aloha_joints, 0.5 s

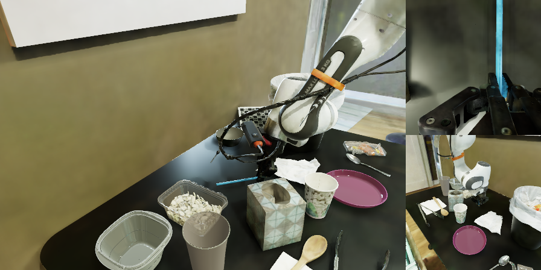R joints -33 42 23 -123 -11 169 127, 586 -41 47, 18 20 -96, 73 -68 0, 7. Camera 204 600 595, 63 -63 -46, -72 -69 -5
[-0.569, 0.738, 0.397, -2.147, -0.197, 2.957, 2.211, 0.08]

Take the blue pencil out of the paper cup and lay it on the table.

[-0.535, 0.822, 0.369, -2.089, -0.190, 3.002, 2.225, 0.00]
